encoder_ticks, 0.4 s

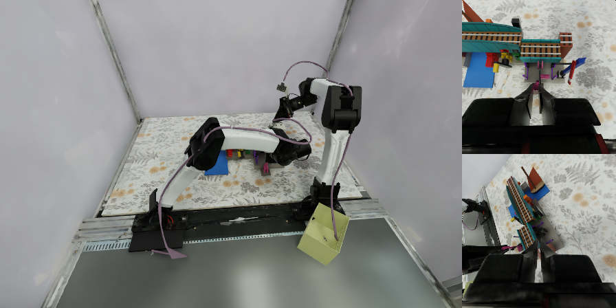R joints -6 112 97 -62 -59 -47, 400 -204 182, 20 85 -49, 81 -42 -40, 4. L joints -79 131 112 -56 -59 -70, 226 -145 121, 87 3 -49, 2 -100 -2, 13. Camera -381 67 707, 73 -6 -69, -8 -100 0
1985,3326,3153,1340,1377,1511,4,1155,3534,3325,1413,1378,1251,13

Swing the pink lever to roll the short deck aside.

1985,3326,3153,1340,1377,1511,4,1120,3517,3307,1370,1384,1199,11
